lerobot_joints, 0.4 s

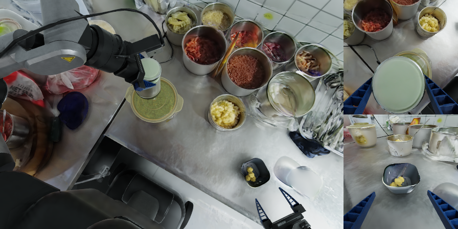R joints -36 -73 119 -48 125 87 110, 279 -396 68, 57 74 -36, 79 -61 0, 100. L joints -51 78 -26 -117 -92 -74 -97, 417 199 292, 37 -34 -86, -67 -75 0, 85. Camera 223 4 839, 20 11 -97, 49 -87 0
{"right_j1.pos": -35.8, "right_j2.pos": -72.5, "right_j3.pos": 119.4, "right_j4.pos": -48.1, "right_j5.pos": 124.7, "right_j6.pos": 86.8, "right_j7.pos": 109.8, "right_grip.pos": 99, "left_j1.pos": -50.7, "left_j2.pos": 77.7, "left_j3.pos": -25.9, "left_j4.pos": -116.6, "left_j5.pos": -91.8, "left_j6.pos": -74.1, "left_j7.pos": -97.2, "left_grip.pos": 85}

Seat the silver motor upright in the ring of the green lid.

{"right_j1.pos": -35.8, "right_j2.pos": -72.5, "right_j3.pos": 119.4, "right_j4.pos": -48.1, "right_j5.pos": 124.7, "right_j6.pos": 86.8, "right_j7.pos": 109.8, "right_grip.pos": 100, "left_j1.pos": -53.0, "left_j2.pos": 75.2, "left_j3.pos": -27.5, "left_j4.pos": -122.6, "left_j5.pos": -94.7, "left_j6.pos": -76.6, "left_j7.pos": -104.0, "left_grip.pos": 44}
